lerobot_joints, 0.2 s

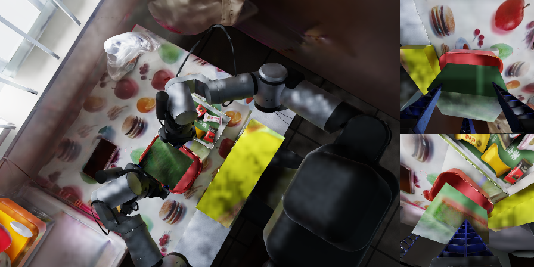R joints -73 -22 40 -63 -77 87 8, 416 48 198, -9 38 -92, -80 -57 -16, 0. L joints -73 49 -52 -67 90 94 -29, 429 181 200, -16 -14 -98, 99 -8 -14, 103. Camera 330 31 1302, 4 -6 -100, -86 -51 0
{"right_j1.pos": -72.9, "right_j2.pos": -21.6, "right_j3.pos": 39.8, "right_j4.pos": -63.1, "right_j5.pos": -77.3, "right_j6.pos": 86.7, "right_j7.pos": 8.5, "right_grip.pos": 0, "left_j1.pos": -72.8, "left_j2.pos": 49.5, "left_j3.pos": -51.8, "left_j4.pos": -67.1, "left_j5.pos": 89.8, "left_j6.pos": 93.8, "left_j7.pos": -28.7, "left_grip.pos": 100}

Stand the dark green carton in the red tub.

{"right_j1.pos": -73.7, "right_j2.pos": -19.8, "right_j3.pos": 39.9, "right_j4.pos": -59.9, "right_j5.pos": -77.2, "right_j6.pos": 85.3, "right_j7.pos": 6.8, "right_grip.pos": 0, "left_j1.pos": -73.1, "left_j2.pos": 47.8, "left_j3.pos": -52.0, "left_j4.pos": -64.7, "left_j5.pos": 90.0, "left_j6.pos": 93.0, "left_j7.pos": -26.8, "left_grip.pos": 100}
